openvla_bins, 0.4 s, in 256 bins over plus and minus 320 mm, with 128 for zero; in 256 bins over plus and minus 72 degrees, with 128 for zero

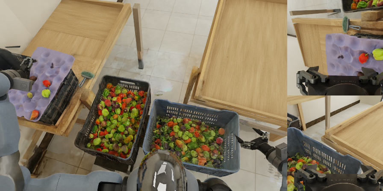R 537 195 975, -24 -38 89, 93 -36 9, 103. L -539 -123 907, -6 -29 95, -27 93 27, 103. Camera 1161, -8 -47 -88

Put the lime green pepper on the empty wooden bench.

128 128 128 128 128 128 255 130 136 139 123 146 105 255
